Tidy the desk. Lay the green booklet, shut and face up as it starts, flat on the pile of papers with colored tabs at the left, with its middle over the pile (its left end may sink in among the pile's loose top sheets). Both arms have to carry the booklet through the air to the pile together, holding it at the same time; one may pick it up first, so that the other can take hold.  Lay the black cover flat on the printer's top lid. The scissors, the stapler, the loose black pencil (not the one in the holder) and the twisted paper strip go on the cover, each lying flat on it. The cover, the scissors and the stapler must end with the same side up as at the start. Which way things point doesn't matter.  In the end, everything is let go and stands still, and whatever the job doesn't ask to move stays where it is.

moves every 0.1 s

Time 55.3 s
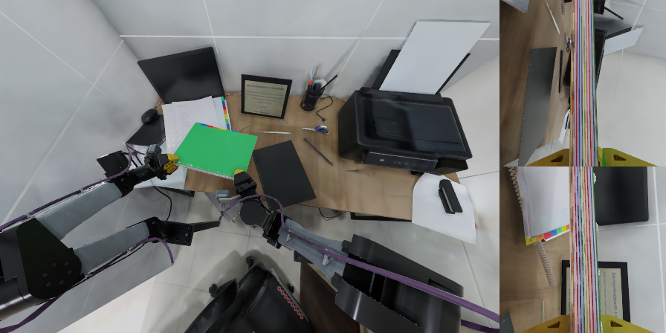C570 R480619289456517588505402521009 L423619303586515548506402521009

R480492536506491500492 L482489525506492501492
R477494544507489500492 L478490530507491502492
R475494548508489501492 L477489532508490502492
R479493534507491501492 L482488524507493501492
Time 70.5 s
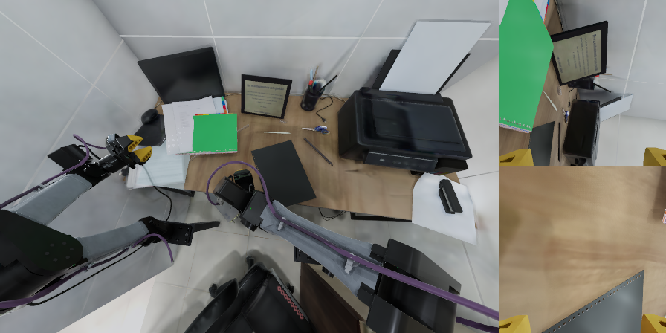C570 R485636283484580558489441580050 L395608316567518572509402516050

R510495471496518498500
R515495470497519498500
R514495475499517498500
R517495474501518497500
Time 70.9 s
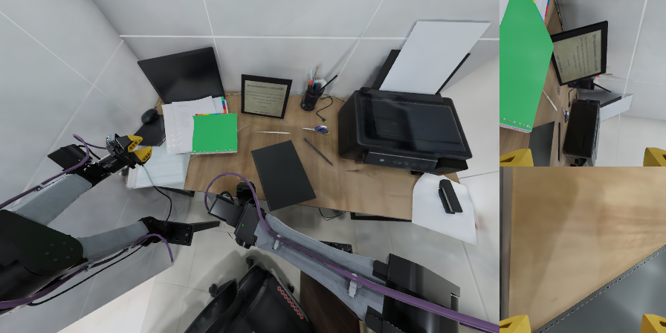C570 R489636272497583555497444583050 L395608316567518572509402516050

R520496473503520496500
R516495479504516497500
R520496478506516496500
R525497478509518495500
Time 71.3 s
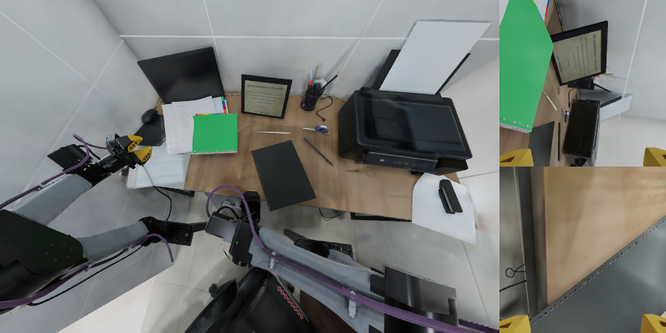C570 R494636263508581558506442581050 L395608316567518572509402516050

R528499475513517494500
R530502476515516493500
R527504486513513493500
R528506491514512492500
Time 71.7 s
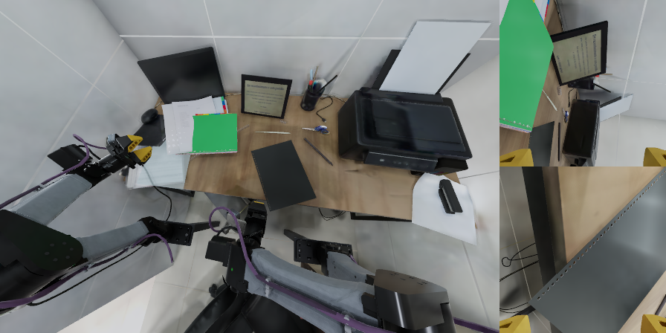C570 R500635255517574565514433573050 L395608316567518572509402516050

R525507493515510493500
R523507491515507493500
R518505495511505493500
R516503497512504494500
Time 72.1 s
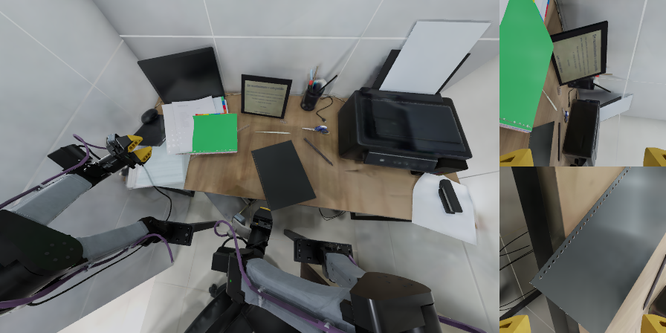C570 R504636251523566571517425564050 L395608316567518572509402516050

R514503498512503495500
R515505496513502494500
R515504496513502493500
R512503499510502494500
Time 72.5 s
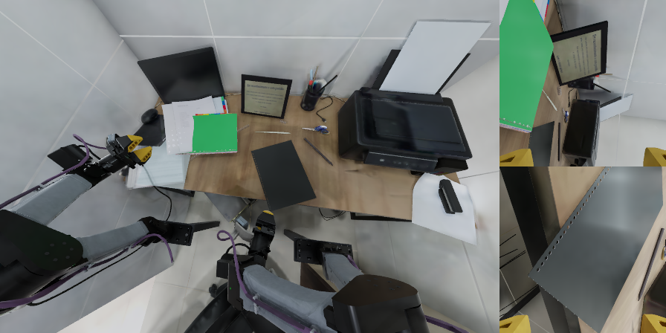C570 R506637249524559577518419556050 L395608316567518572509402516050

R512502499511500494500
R512501498512499495500
R512502498512499494500
R510501500509500493500
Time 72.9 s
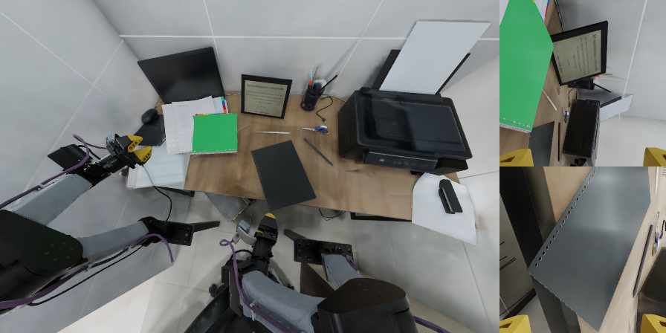C570 R508637248523553582520415550050 L395608316567518572509402516050

R508500503506500493500
R507500504504500493500
R507500503504500492500
R507501503503500492500
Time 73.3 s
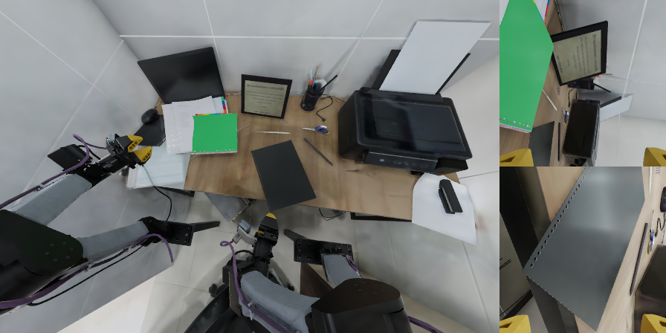C570 R509637248524550583519414547050 L395608316567518572509402516050

R506501502503500493500
R504500501501499496500
R502499501
hold
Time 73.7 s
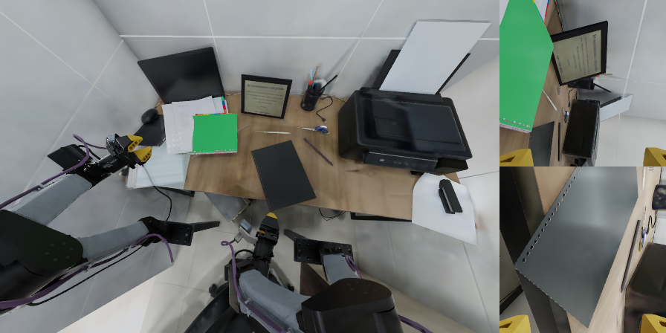C570 R510637248526548584515412545050 L395608316567518572509402516050

hold
hold
R499514501504503498488
R499529503508506496488
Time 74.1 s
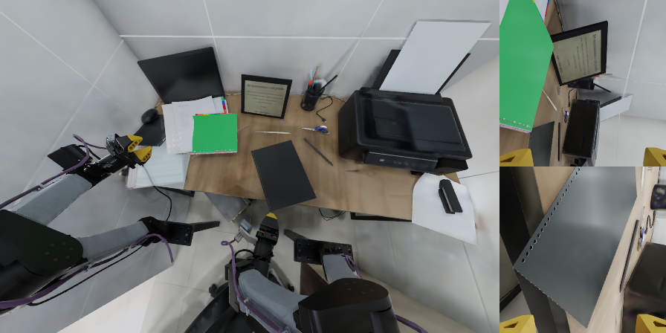C570 R510638249526547584515412545045 L395608316567518572509402516050

R498528502508506497493
R495531503509508501500
R491531503511508505500
R491525503509507505500
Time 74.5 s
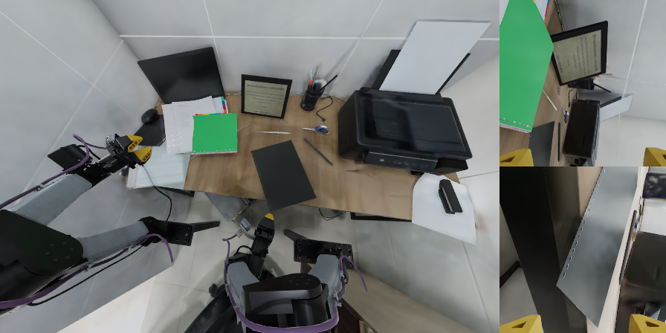C570 R510650249535535587508406534038 L395608316567518572509402516050

R497523504509507503500
R499518505508508504500
R500514512507510503500
R507509518506512501500
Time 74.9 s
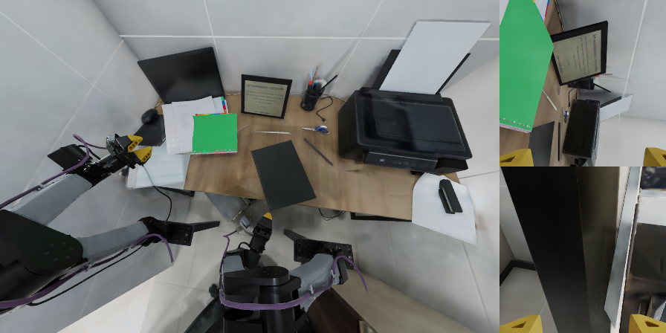C570 R510657251541529587510404527038 L395608316567518572509402516050

R509502521504512501500
R507499519503510501500
R505500515502508500500
R504500511502506499500
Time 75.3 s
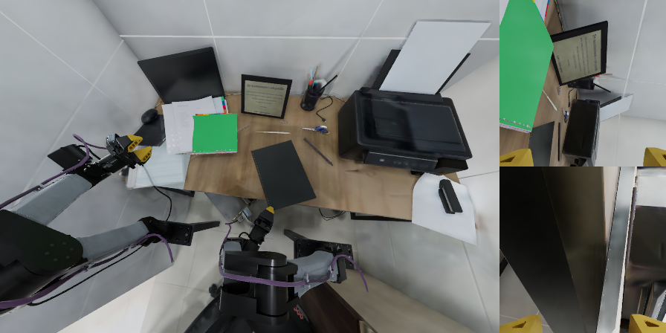C570 R512657257549527583514404523038 L395608316567518572509402516050

R503501507501505499500
R503501507501505499500
R503501507501505500500
R504501509501506500500
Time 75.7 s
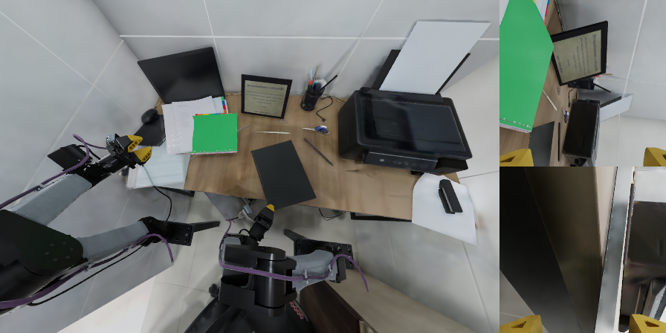C570 R512656259551526582514403522038 L395608316567518572509402516050

R505501509501506499500
R504502507501505499500
R502502504501504500500
R501502502
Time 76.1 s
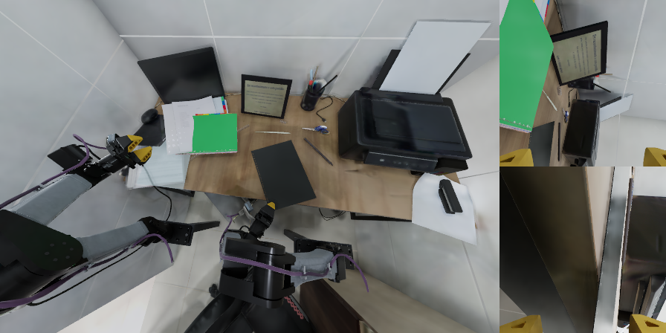C570 R513656261554525581514403520038 L395608316567518572509402516050

R501501501
R501502501
R501502501
R501502501
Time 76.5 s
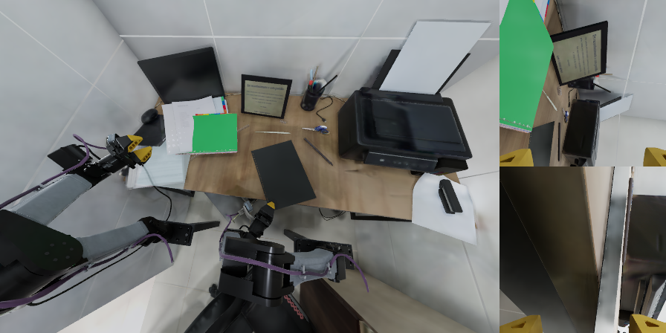C570 R513657261554524580514403520038 L395608316567518572509402516050

R502501500
hold
hold
hold
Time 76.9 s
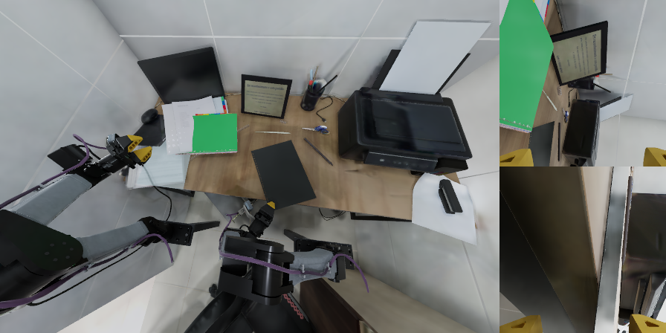C570 R513657261555524580514403519038 L395608316567518572509402516050

hold
R501501499499500500462
R501501499499500500462
R501499499499500500485
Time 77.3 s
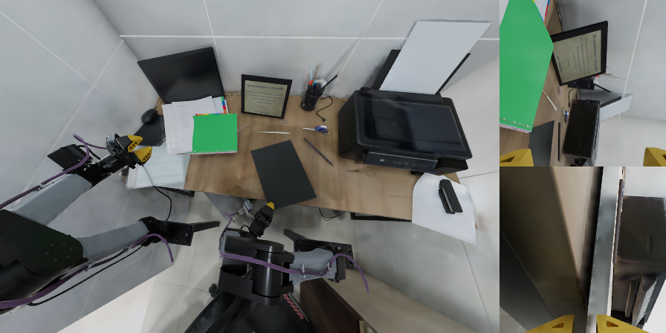C570 R513654262554521581511402518006 L395608316567518572509402516050

R501505498498501503495
R504499496498500504495
R506492495497500504495
R511481494497498504496
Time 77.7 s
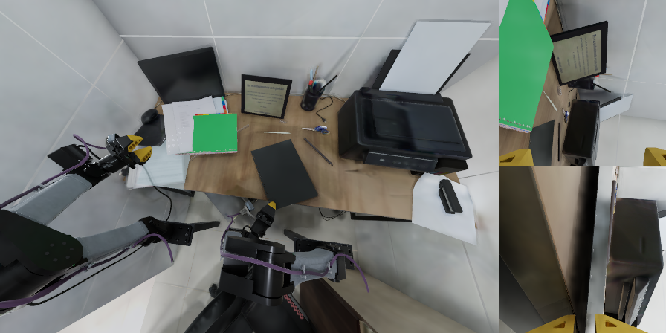C570 R515652262553519583508402517004 L395608316567518572509402516050

R512473493497497506496
R519468491496494505497
R524468490496492504500
R529468490496489504500
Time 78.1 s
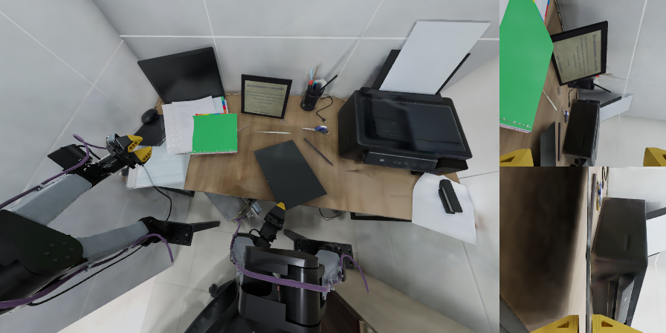C570 R524641260549521585508402519002 L395608316567518572509402516050

R530469492497487504500
R528469495498486504499
R523469499499485504500
R513470505500486503500
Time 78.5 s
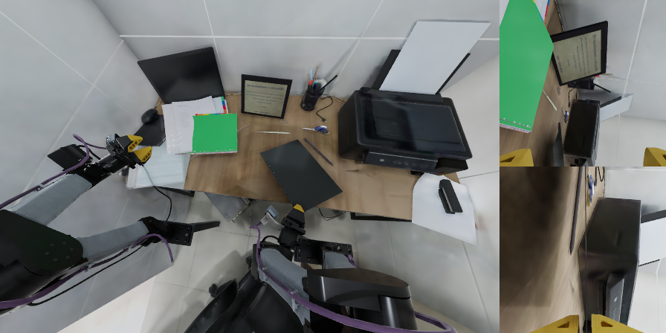C570 R536630258540526588511403523002 L395608316567518572509402516050

R505470511500488501500
R498470516501491499500
R497470519502493497500
R495471520502494497500
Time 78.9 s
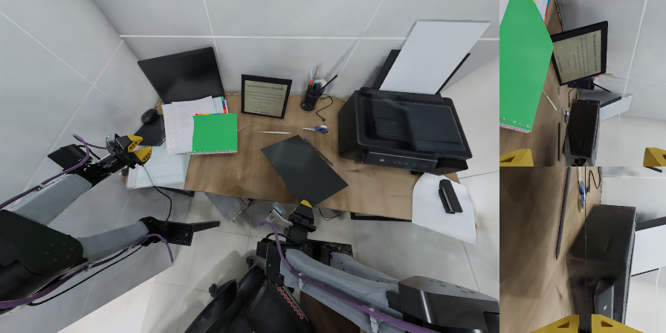C570 R539622262537529588510404527002 L395608316567518572509402516050

R490470521503494499500
R486469521504495501500
R485468521505495501500
R485467522505496501500
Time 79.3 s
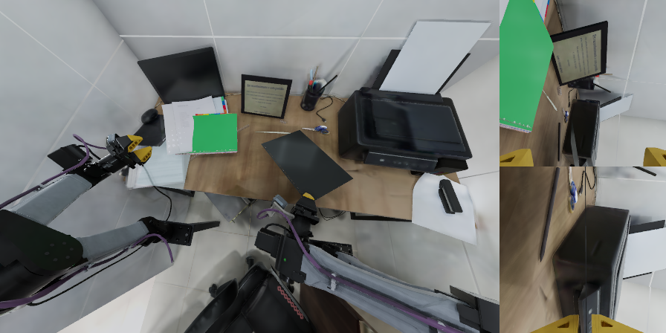C570 R539616266538531587508405530002 L395608316567518572509402516050

R486465523506496502500
R485460525506497504499
R485456527507497504499
R485450530507498505499
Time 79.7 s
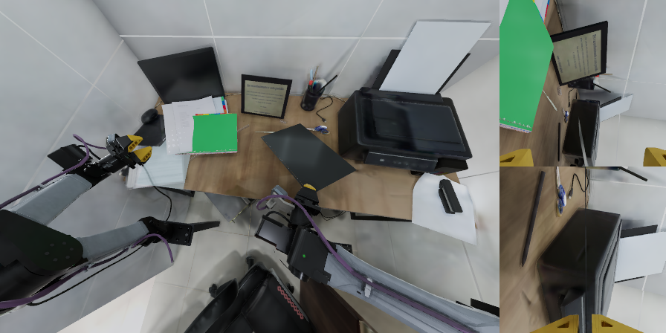C570 R538608273538532587506405532002 L395608316567518572509402516050

R486447532507499505499
R492446532507499506499
R496448531507498507499
R508457525507496507499
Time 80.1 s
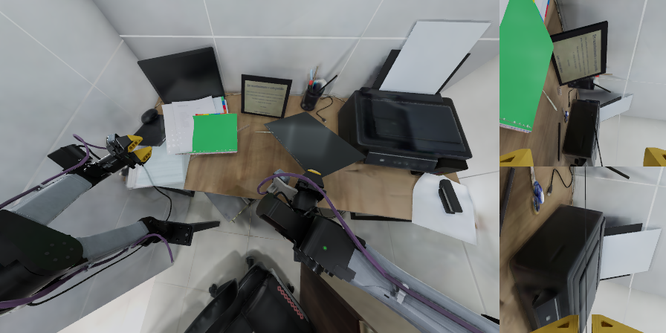C570 R540598281542532585505406533002 L395608316567518572509402516050

R516462520508494508499
R524468515509492508499
R528476512509490507499
R514480511509490506499
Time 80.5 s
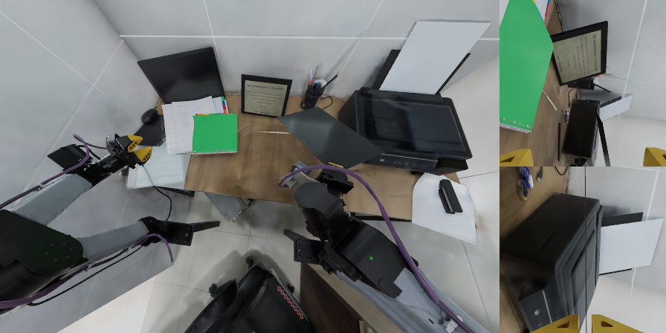C570 R553594283542534584508406534002 L395608316567518572509402516050

R512478513510488505499
R515476514512487505500
R523475513513488505499
R523469511516487505499
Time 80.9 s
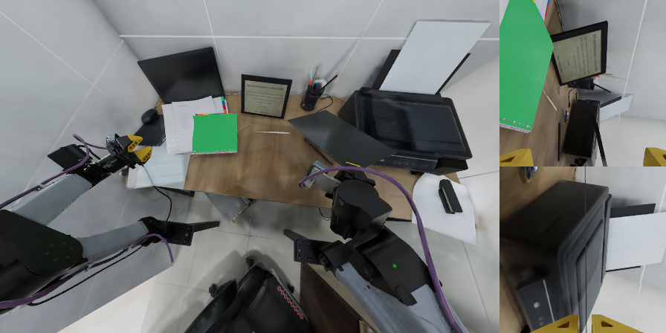C570 R565596283540538584509408537002 L395608316567518572509402516050

R515466514517485504499
R513467515517484502499
R512466516517483500499
R512463516519483499499
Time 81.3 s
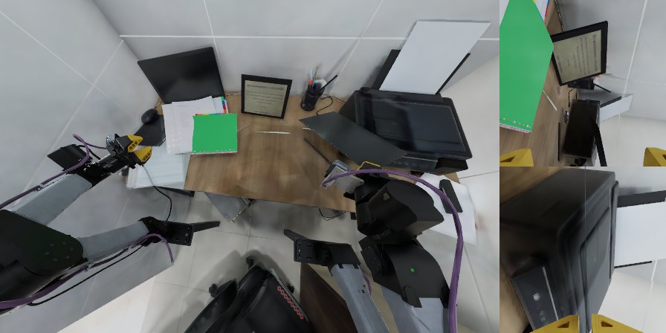C570 R577597283537540584514409538002 L395608316567518572509402516050

R512460517520482498499
R514460517520482496499
R518458517520482494500
R521458519519482492500
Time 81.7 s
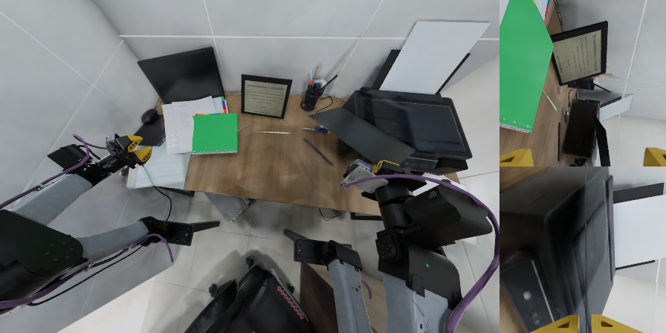C570 R587596284531539587519408535002 L395608316567518572509402516050

R525458519519482490500
R527456518519482488499
R521455516518484486499
R522455515518484484499
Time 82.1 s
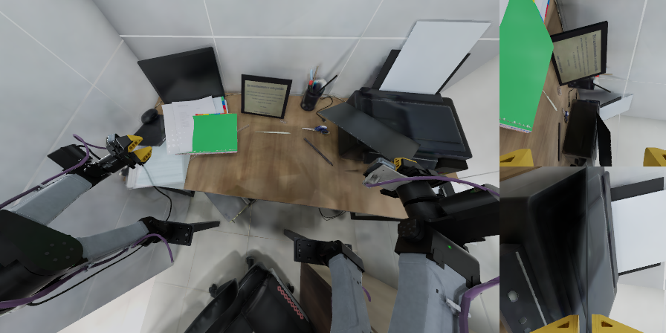C570 R599598287522538590522408533002 L395608316567518572509402516050

R526458513517484483499
R529459512517485483499
R532461512517486481499
R533463511517486480499
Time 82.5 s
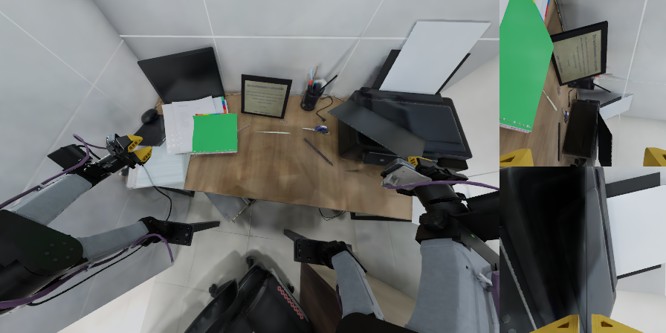C570 R609599288516535592523408531002 L395608316567518572509402516050

R534464511517486480499
R536465510516486479500
R536466510516486479500
R535467510515486479499
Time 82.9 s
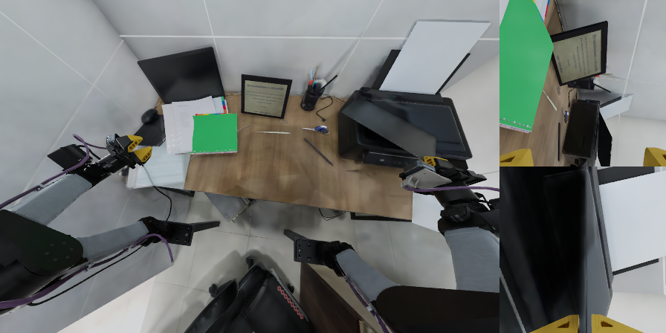C570 R625602289510529595523406526002 L395608316567518572509402516050

R535468509515486478500
R535468509515486478500
R534470508514486478500
R535473508514486479500
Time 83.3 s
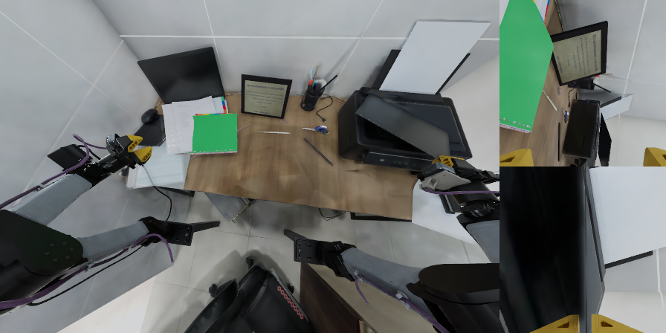C570 R637604290506525597521405523002 L395608316567518572509402516050

R535475508513486480500
R531477507512486480500
R526481507511487481500
R522485507511487481500
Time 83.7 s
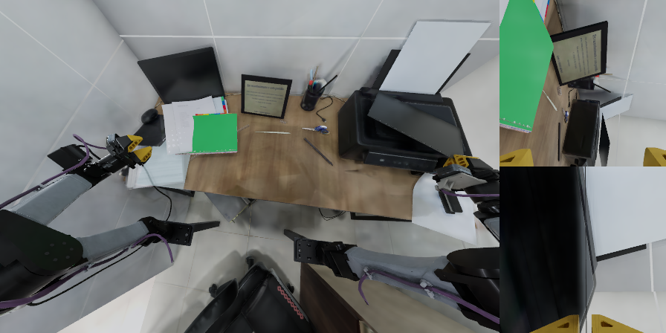C570 R651607292499519598517403519002 L395608316567518572509402516050

R514490508510488482500
R507493509510488483500
R501493509509489484500
R498495510508490485500
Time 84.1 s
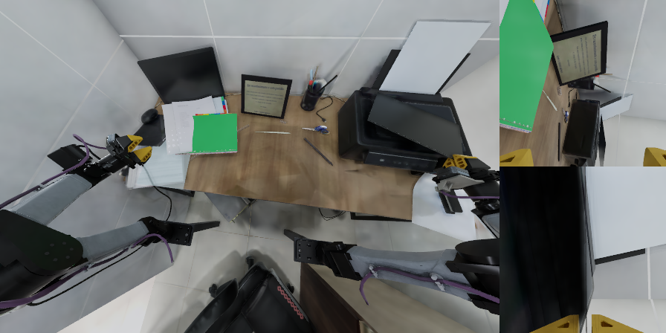C570 R655610294494515599513402516002 L395608316567518572509402516050

R497494508507492487500
R496495508507493488500
R496495507506493489500
R496496508506493490499
